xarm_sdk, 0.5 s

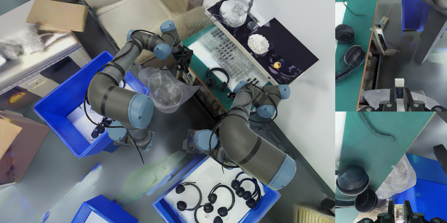R 310 -412 132, 15 57 -81, -95 32 5, 15. L 420 -110 195, -31 -43 -85, -74 67 -7, 13. Camera -88 -43 1135, 24 2 -97, 10 -99 0
right.set_servo_cartesian([310.5, -412.3, 132.3, 176.7, 36.0, -110.5])
right.set_gripper_position(150)
left.set_servo_cartesian([420.1, -110.4, 195.4, -175.6, -31.5, -134.5])
left.set_gripper_position(127)

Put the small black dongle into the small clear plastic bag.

right.set_servo_cartesian([281.4, -463.6, 96.0, 178.9, -0.1, -115.2])
right.set_gripper_position(1)
left.set_servo_cartesian([470.8, 44.0, 243.2, -173.0, -13.9, -160.3])
left.set_gripper_position(0)
